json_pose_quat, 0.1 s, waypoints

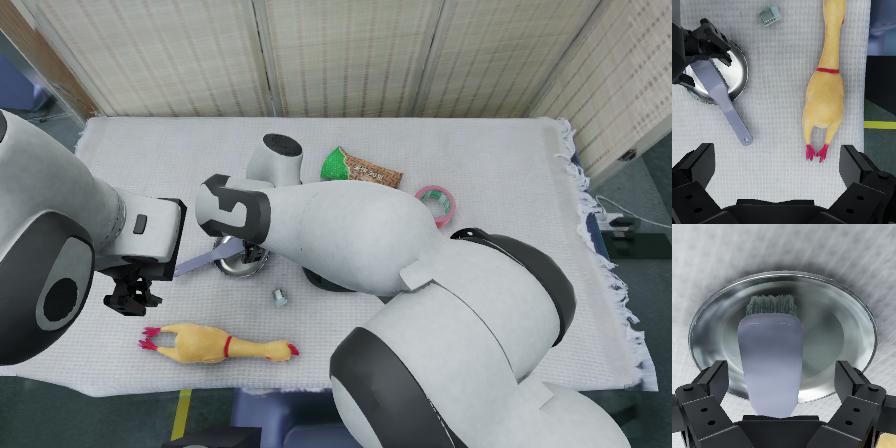R 481 213 35, -24 39 -89, -87 -49 2, 74. L 339 249 309, 3 1 -100, -100 0 -3, 85. Camera 194 -10 832, 40 0 -92, 3 -100 1
{"right": {"position": [0.481, 0.213, 0.035], "rotation": [0.112, -0.838, 0.490, 0.211], "gripper": 0.074}, "left": {"position": [0.339, 0.249, 0.309], "rotation": [0.014, -0.706, 0.708, -0.005], "gripper": 0.085}}

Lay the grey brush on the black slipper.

{"right": {"position": [0.485, 0.218, 0.029], "rotation": [0.122, -0.838, 0.488, 0.211]}}
